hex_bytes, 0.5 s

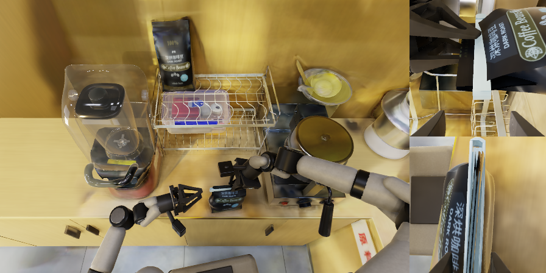R 100 770 299, -47 87 -18, -19 11 98, 23. L -15 769 271, 95 9 31, -6 99 -10, 39. Base. Camera 916, 1 84 54, 100 -1 0

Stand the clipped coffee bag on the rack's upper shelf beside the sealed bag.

8748018098038E27F5BC48A57C469A80A8077F68D2800800800
